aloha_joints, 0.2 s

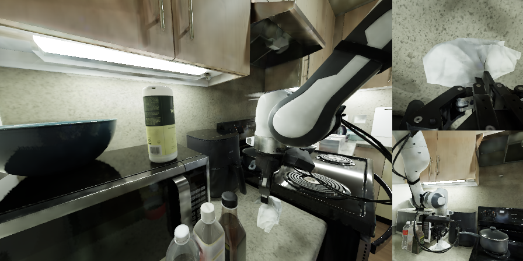R joints 8 -5 -7 -150 2 147 -18, 437 14 120, 3 3 -100, -32 95 2, 8. Camera 257 409 420, 81 -57 -15, -58 -81 -5
[0.147, -0.084, -0.127, -2.619, 0.042, 2.570, -0.316, 0.09]

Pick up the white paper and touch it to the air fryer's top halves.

[0.112, -0.348, -0.113, -2.667, -0.004, 2.474, -0.180, 0.00]
